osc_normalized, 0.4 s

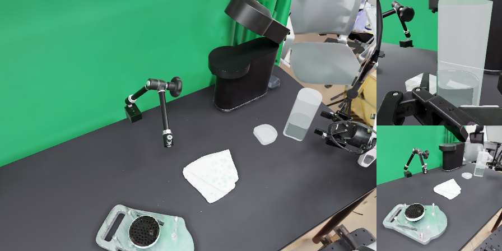R 501 -425 100, 81 59 1, 59 -81 -1, 84. Camera 79 272 871, 59 -27 -76, -42 -91 0

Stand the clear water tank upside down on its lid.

[0.146, 0.100, -0.001, 0.006, 0.004, 0.004, -1.00]
